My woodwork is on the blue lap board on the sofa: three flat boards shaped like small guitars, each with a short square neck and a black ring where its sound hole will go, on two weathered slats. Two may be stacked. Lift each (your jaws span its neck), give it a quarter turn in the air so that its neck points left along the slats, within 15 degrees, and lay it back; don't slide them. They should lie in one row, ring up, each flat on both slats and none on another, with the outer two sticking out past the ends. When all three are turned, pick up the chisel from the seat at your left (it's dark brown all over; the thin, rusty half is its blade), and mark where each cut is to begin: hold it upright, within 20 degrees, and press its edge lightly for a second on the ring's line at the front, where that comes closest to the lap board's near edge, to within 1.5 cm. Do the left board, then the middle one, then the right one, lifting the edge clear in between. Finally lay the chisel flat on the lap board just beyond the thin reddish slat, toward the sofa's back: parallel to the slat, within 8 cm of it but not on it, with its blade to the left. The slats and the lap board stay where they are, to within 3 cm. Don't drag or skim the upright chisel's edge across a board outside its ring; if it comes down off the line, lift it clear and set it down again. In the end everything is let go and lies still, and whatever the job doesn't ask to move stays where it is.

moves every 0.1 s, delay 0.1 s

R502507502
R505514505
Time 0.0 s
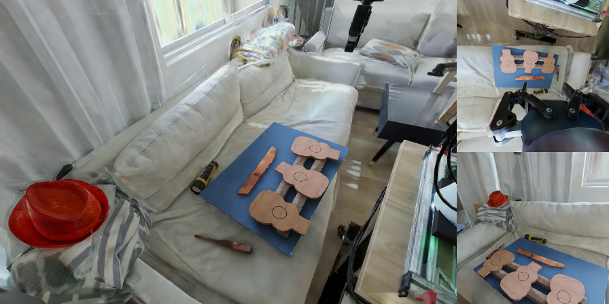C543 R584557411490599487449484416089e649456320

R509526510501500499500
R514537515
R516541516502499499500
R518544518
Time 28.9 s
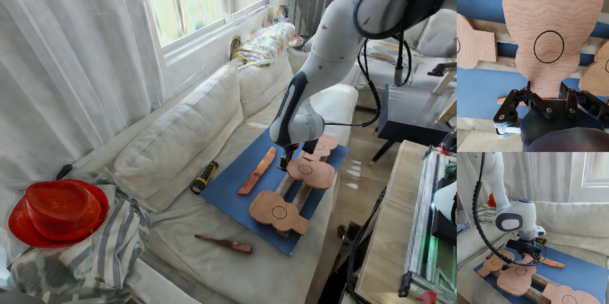C543 R556682418501600498454498411073e581518374

R503500487503472501490
R503500488503472501490
R502499489502472501490
R501499489502471501490
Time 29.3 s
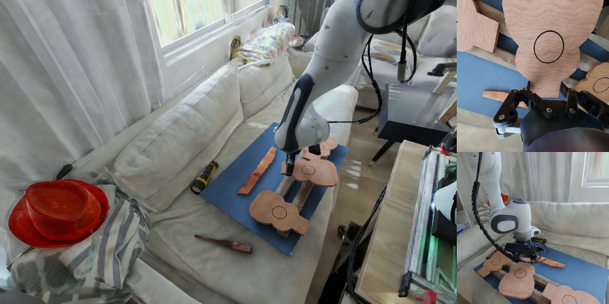C543 R558683412501600498480498402073e582517375

R501498489502472502490
R500498489503472502490
R501499489503472502490
R501499489503472502490
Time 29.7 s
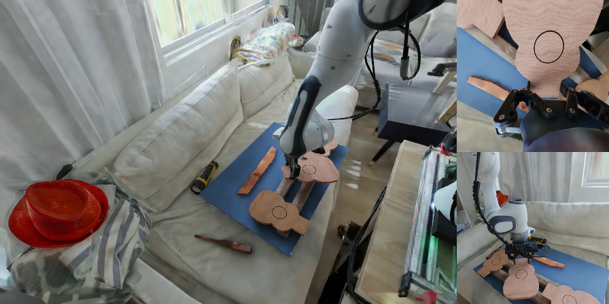C543 R558683407502600497508497400073e583516375

R500499489503472502490
R500499489502472502490
R499499489502472502490
R499499489502472502490
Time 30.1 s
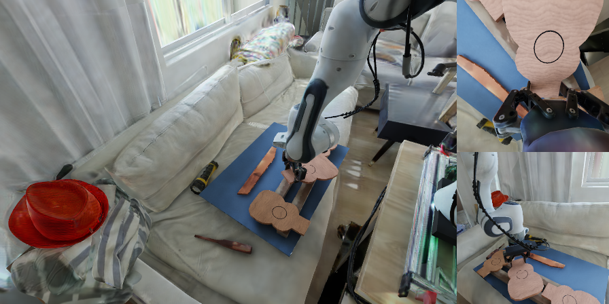C543 R559684402502600497535497406073e583516375

R499499489502472503490
R499499488503472503490
R499499488503472503490
R499501487502472503490
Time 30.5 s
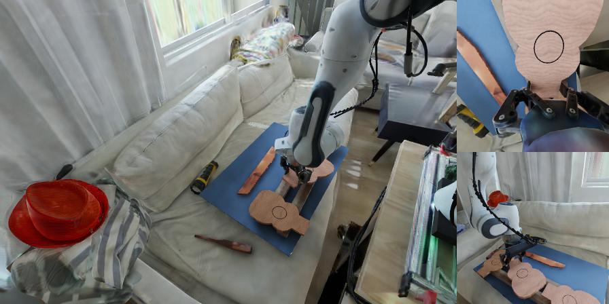C543 R560684398502600498559497419073e583516375

R499502487502472502490
R498506491503477502490
R497510495503482502490
R496514500503489502490
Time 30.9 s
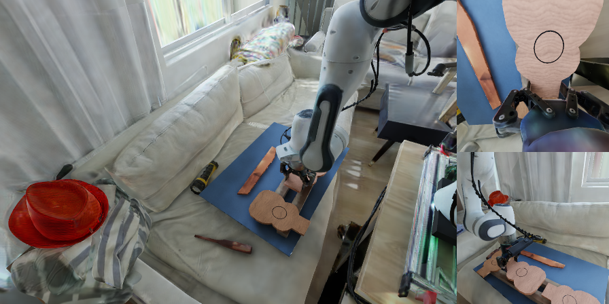C543 R561684392502600497577496436073e583516375

R496518504504493502490
R496521506504496502490
R496524508504497502490
R494524510504497502490
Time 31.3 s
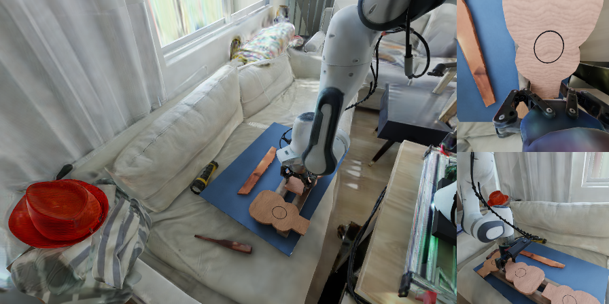C543 R561686390502600496580496440073e583517375

R493523511504497502490
R493519512504497502490
R493518512504498502490
R493518512504498502490
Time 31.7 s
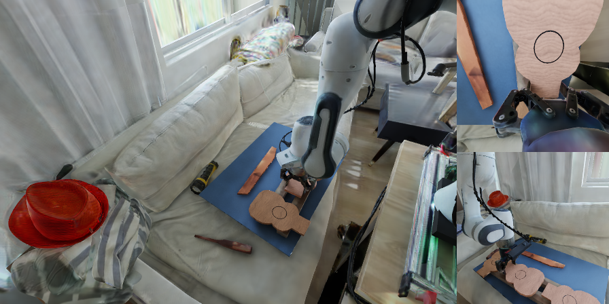C543 R561690390502600496581496441073e582520376

R494518511505498502490
R494518511504498502490
R495517511504498502490
R494516511504498502490
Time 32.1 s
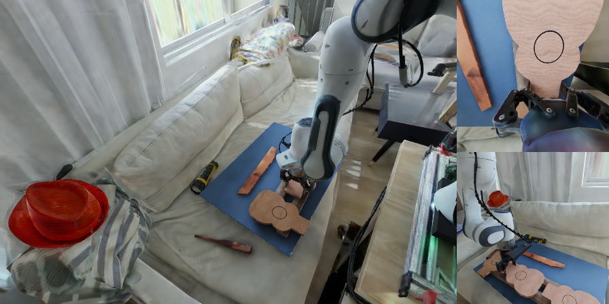C543 R561691390502600496581496441073e582522376

R494514511504498502490
R494512511504498502490
R494511511504498502490
R495511511504498502490
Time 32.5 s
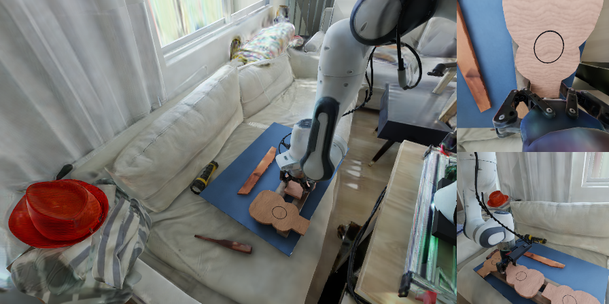C543 R561693390502600496581496441073e582524376

R496510509504498502490
R497508505503498501490
R498505502
R498502500
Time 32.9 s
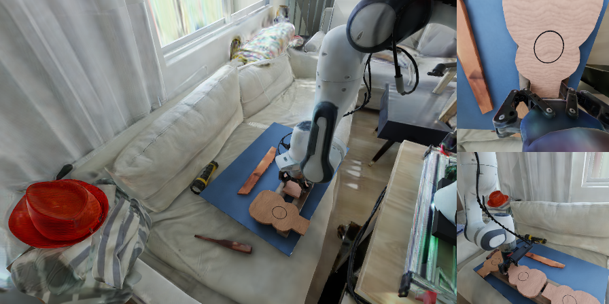C543 R560695393500600499582499442073e581526376

R499499501
hold
hold
hold
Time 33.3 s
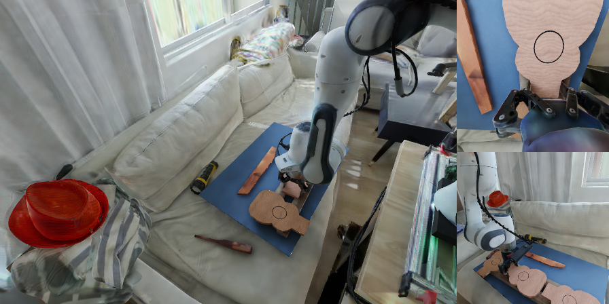C543 R560695393500600500582500443073e580527375

hold
R501499499
R501499499
R501499499499501500518
R501498499499501500518
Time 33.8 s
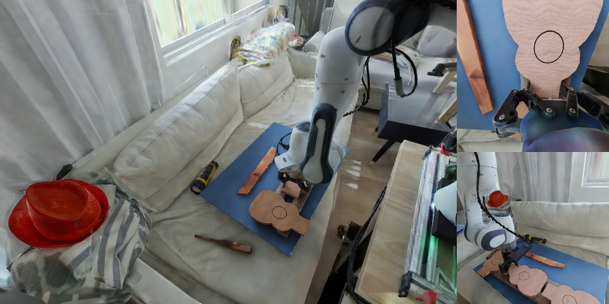C543 R559695393500600500582500443073e580527375

R501490499499501500518
R501483498499501500510
R501462496499502500500
R501442493499503500500
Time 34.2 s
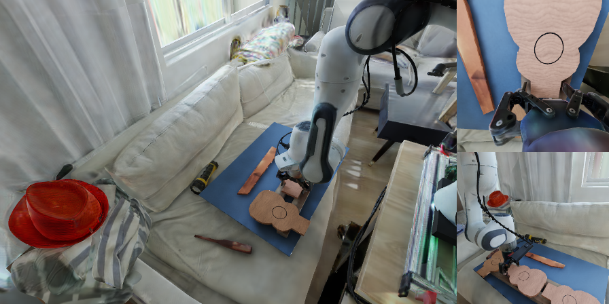C543 R559694394500600501582501443090e580525375

R502439484499511499500
R503442475498519499500
R504457466498525498500
R505472462497527498500
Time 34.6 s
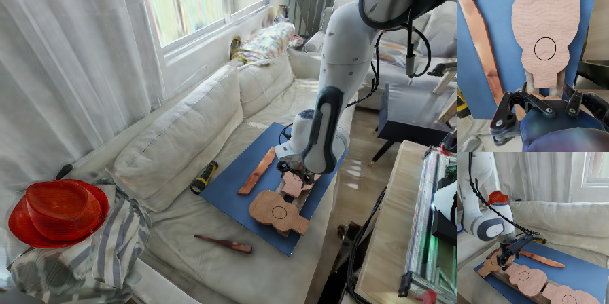C543 R558682393498600502576502435090e581515373

R505483461498528498500
R504489464498528498500
R503491468499529499500
R502492470500529499500
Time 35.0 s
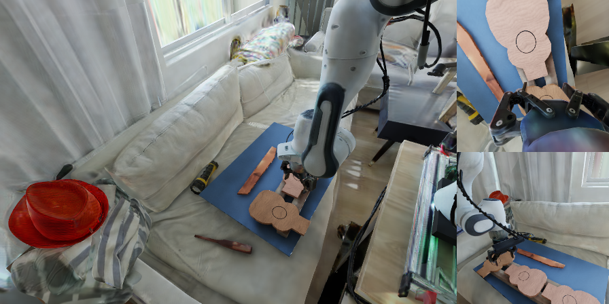C543 R558678384500600500556500417090e580510369

R501491472500529500500
R501491472500529500500
R501491472500529500500
R501492472500529499500
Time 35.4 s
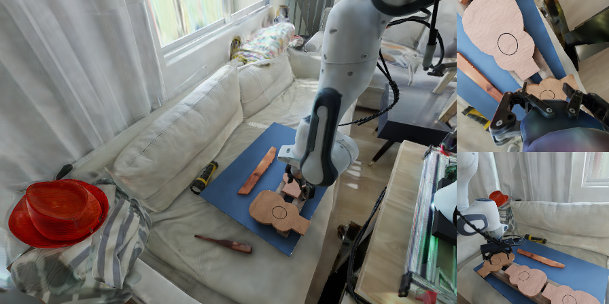C543 R558678377499600500530500405090e577510366

R501492472500529499500
R501492472500528499500
R501493472500528499500
R502493472500529499500
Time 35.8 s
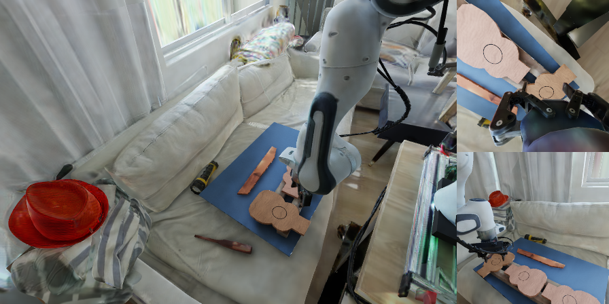C543 R557678371500600500503500400090e575510363

R502494472500529499500
R502494472500529499500
R502495472500528500500
R503496474500526499500
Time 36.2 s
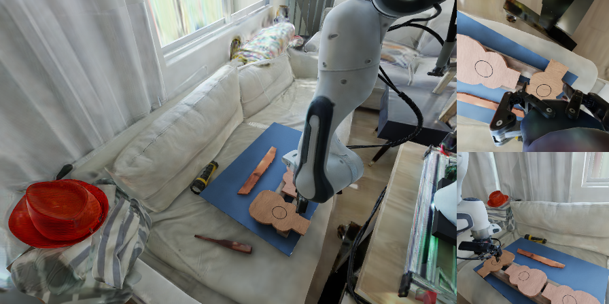C543 R556677364500600500475500403090e574509360

R504497478500521499500
R505498482500518499500
R504499484501515499500
R505499485501514499500
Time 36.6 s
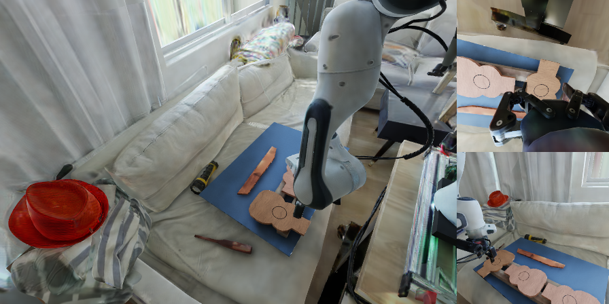C543 R555676359499600499456499410090e573509359

R505500484500513499500
R505500486500510499500
R505500487500510499500
R505499487500510499500
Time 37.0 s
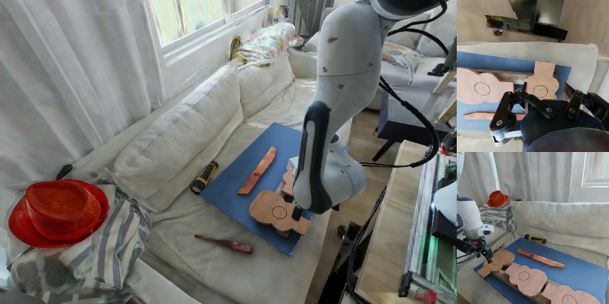C543 R555676356499600500447499415090e572510358

R505499489500508499500
R504499491500506499500
R505499493500504499500
R505499495
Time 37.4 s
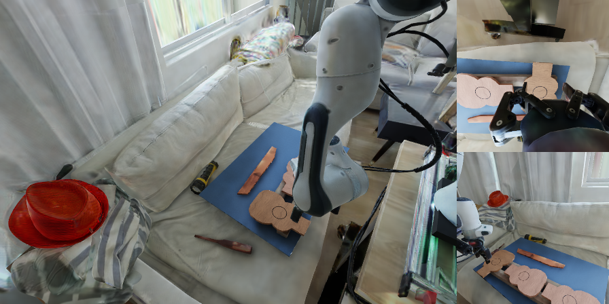C543 R555676354499600499442499418090e572511358

R505499495
R505499495
R504499495
R503499496
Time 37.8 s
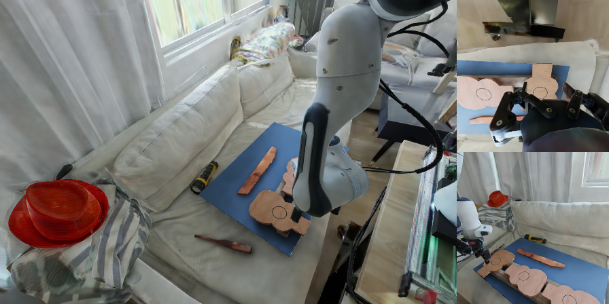C543 R556676354500600499441499419090e572511358

R502499498
hold
hold
hold
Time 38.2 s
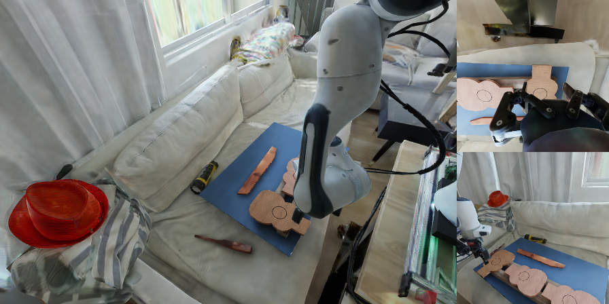C543 R556676353500600499440500420090e572511358

hold
R500512499
R501524498
R501535498501501500500
R499541499
R497541500
R495537502
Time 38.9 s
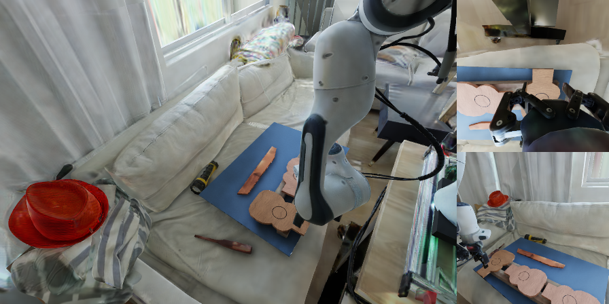C543 R558682352501600500439501420090e570517359

R494529504
R494524506
R494520506
R495518506
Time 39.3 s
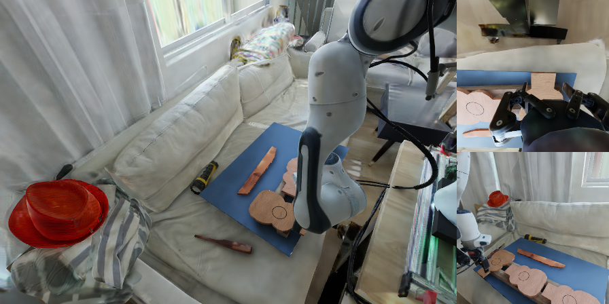C543 R558689351501600500439501421090e569525360

R495518506
R496517506e497514499
R496518506e497514498
R497515505
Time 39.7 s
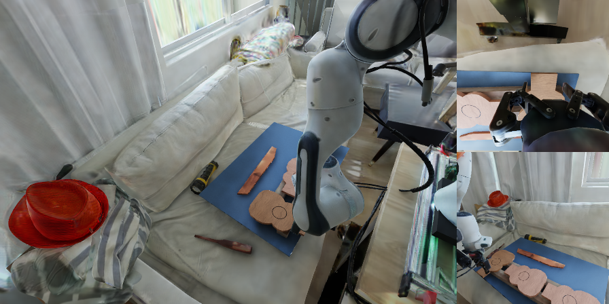C543 R558692351501600500439501421090e569528360

R497512504
R496509503
R496507504
R496507504
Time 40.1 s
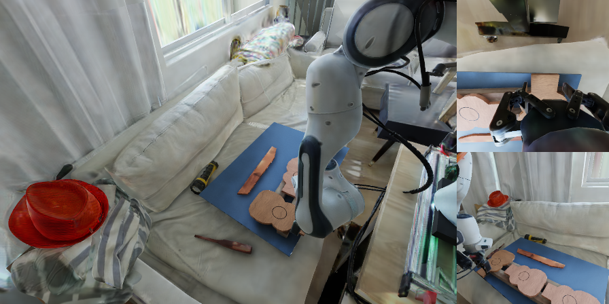C543 R558694351501600500439501421090e568530360

R497507504
R498506503
R499505502
R500503500
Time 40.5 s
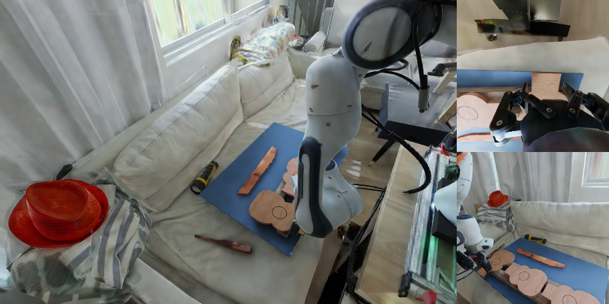C543 R557695352500600501439501421090e568530360

hold
hold
hold
hold
hold
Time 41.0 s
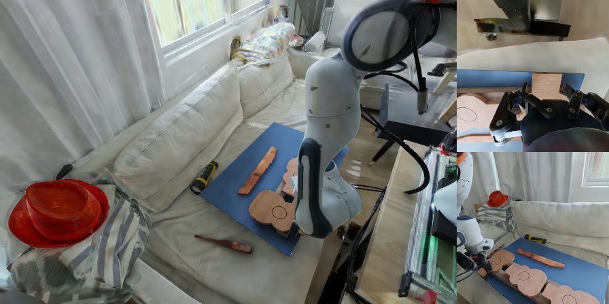C543 R557696352500600501440501420090e568531360

hold
hold
hold
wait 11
R501499500500500500460
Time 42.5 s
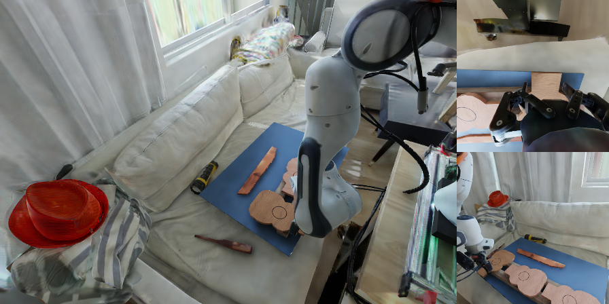C543 R557696352500600500440500420090e568531360

R501499500500500500460
R501499499500500500460
R501499499500500500460
R501499499500500500460
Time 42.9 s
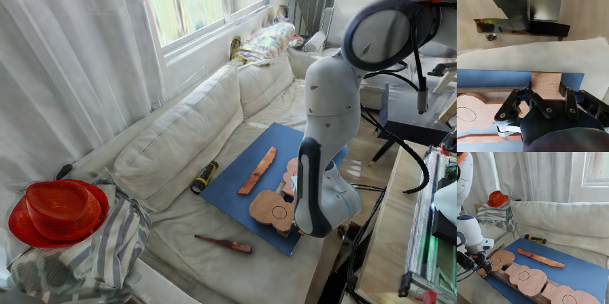C543 R557696352500600500439500420067e568531360

R501499499500500500460
R501499500500500500460
hold
hold
hold
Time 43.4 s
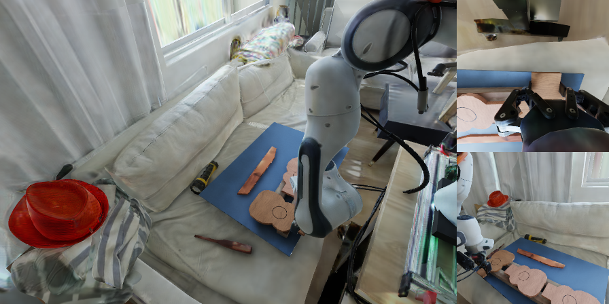C543 R557696352500600500440500420067e568531360

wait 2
R499498501
R499497501
R499495501
R499493500
R499491500
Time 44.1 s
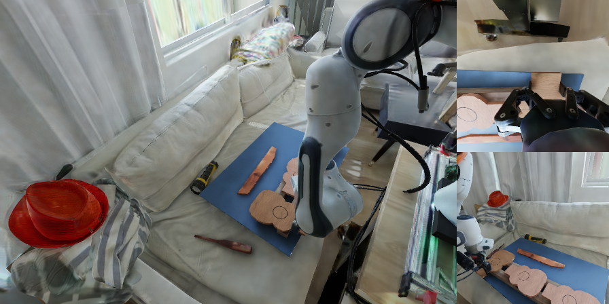C543 R557695352500600500440500420067e568530360

R499488500
R498486500
R497479499499501500490
R496472498499503500490
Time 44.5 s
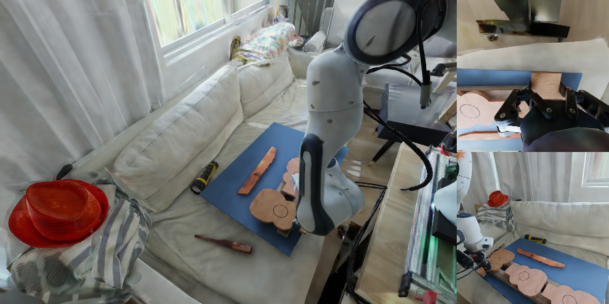C543 R558693353500600501440501420067e568527359

R490468496499511500490
R484465493499518500490
R479473490499524500490e495470477
R476482489500526500490e492479473
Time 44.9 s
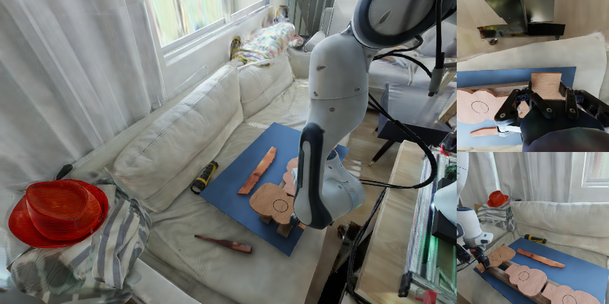C543 R555685353500600500431500428067e569520358

R476491489500527500490
R477498490501528500490
R475503491501529500490
R473505492500529500490
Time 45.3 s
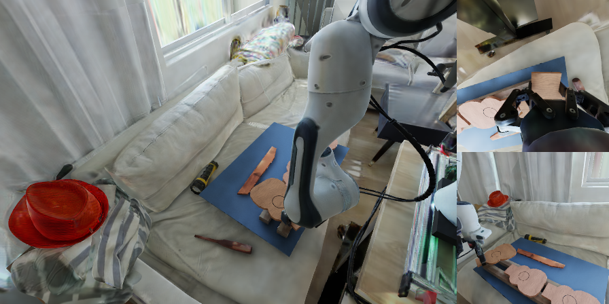C543 R550681350501600500414500449067e567515352

R471505493500529501490
R471505494501529501490
R471505495501529501490e487504461
R472506495501529500490
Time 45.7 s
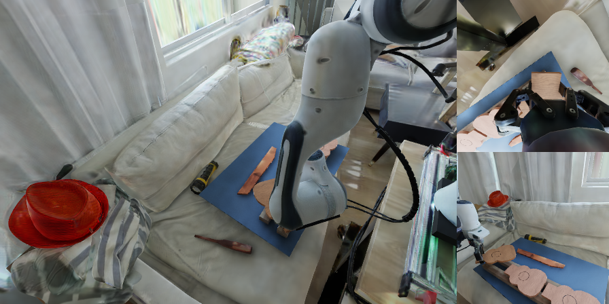C543 R545681348501600499403500476067e564515344

R471505495501529500490
R470504494502529501490e489504448
R470503493502528501490e492505451
R472504492501529501490
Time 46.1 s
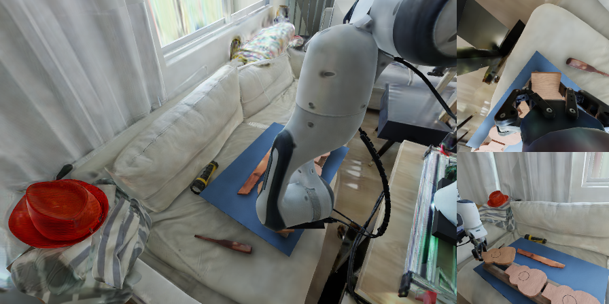C543 R538682346501600499400501506067e561515331

R474505495501529501490
R473505496501529501490
R472507496501529501490
R472510495501528501490
